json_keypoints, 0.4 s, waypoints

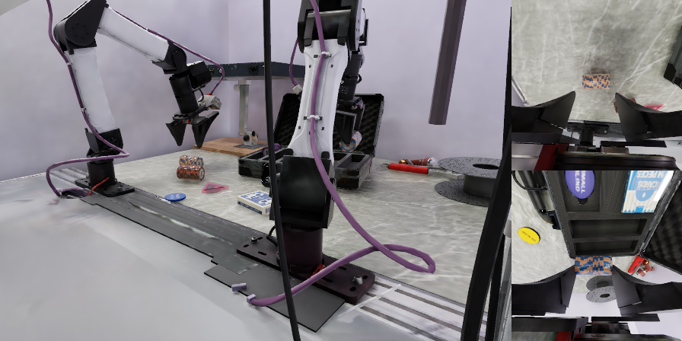R 416 -169 130, 6 19 -98, 96 24 11, 70. L 273 284 86, 32 2 -95, 7 -100 0, 87. Camera -373 -551 264, 73 64 -26, 66 -75 -1
{"right": {"points": [408.6, -191.8, 247.1, 372.6, -179.3, 124.8, 459.1, -157.8, 134.4]}, "left": {"points": [234.2, 281.7, 199.3, 276.3, 230.9, 85.7, 269.3, 337.7, 85.7]}}

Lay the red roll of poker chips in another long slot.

{"right": {"points": [407.8, -191.9, 230.9, 377.5, -177.2, 109.4, 452.2, -158.1, 117.8]}, "left": {"points": [235.5, 280.4, 177.0, 280.2, 231.1, 63.7, 269.7, 337.5, 63.7]}}
